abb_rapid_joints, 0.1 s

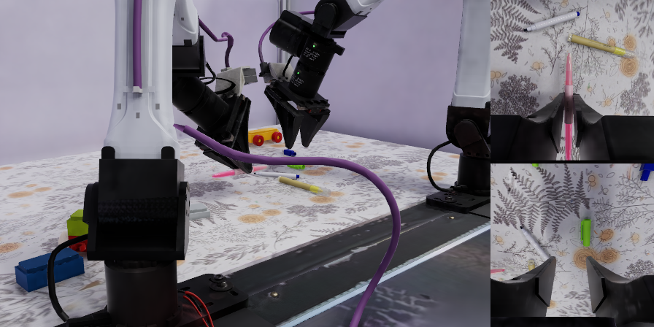R joints 18 90 57 -31 5 18, 318 -203 65, 44 6 -90, 1 -100 -6, 42. L joints -39 109 66 -11 38 22, 274 -34 51, -3 -77 -64, -95 -17 25, 10. Camera -381 498 258, 75 -62 -24, -63 -77 0
T_ROB_R: MoveAbsJ [18.0,90.0,56.7,-31.4,4.5,17.8], vmax, fine, tool0;
T_ROB_R: g_MoveTo 41.6;
T_ROB_L: MoveAbsJ [-38.8,109.1,65.7,-11.4,38.1,21.6], vmax, fine, tool0;
T_ROB_L: g_MoveTo 9.8;

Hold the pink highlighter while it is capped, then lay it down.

T_ROB_R: MoveAbsJ [17.2,90.4,55.5,-28.1,7.5,13.5], vmax, fine, tool0;
T_ROB_R: g_MoveTo 42.7;
T_ROB_L: MoveAbsJ [-39.9,114.8,64.3,0.6,37.7,35.0], vmax, fine, tool0;
T_ROB_L: g_MoveTo 0.0;
